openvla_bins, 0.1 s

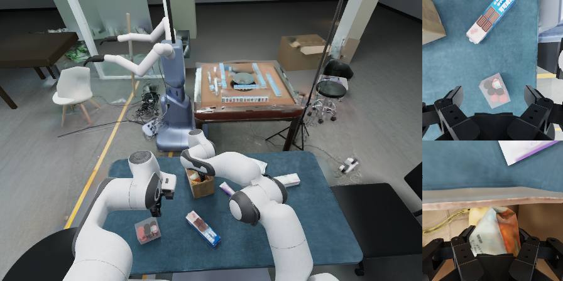R -62 216 1250, 6 79 61, 31 57 -77, 53. L -213 273 889, 2 68 73, -1 73 -68, 85. Camera 1148, -1 -70 -72

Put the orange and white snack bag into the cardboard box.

128 129 129 128 128 128 44 128 128 128 128 128 128 255
